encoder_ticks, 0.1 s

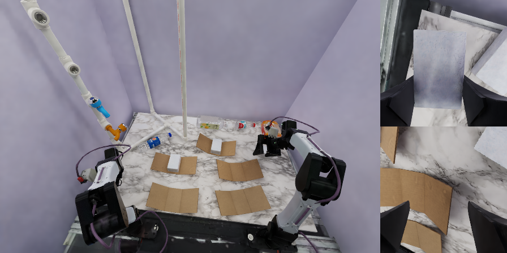R joints -12 106 83 -48 -27 -14, 391 -318 113, 37 39 -84, 18 -92 -34, 84. L joints 29 72 38 -46 -36 -72, 145 469 66, -16 59 -79, 97 25 -1, 61. Camera -130 58 851, 68 4 -73, 7 -100 2
1906,3258,2996,1500,1742,1883,84,2381,2869,2483,1529,1643,1226,61

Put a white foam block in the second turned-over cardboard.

1904,3342,3120,1383,1752,1685,89,2381,2869,2483,1529,1643,1226,53
